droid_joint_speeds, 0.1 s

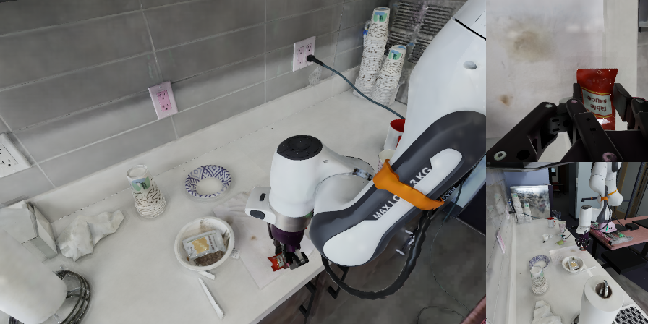R joints 22 20 11 -138 -10 159 -43, 409 289 47, 1 2 -100, -99 10 -1, 36. Camera 163 513 648, 66 -36 -66, -52 -85 -6

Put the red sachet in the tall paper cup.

[0.03, 0.00, -0.03, 0.00, 0.03, 0.00, -0.02, 1.00]
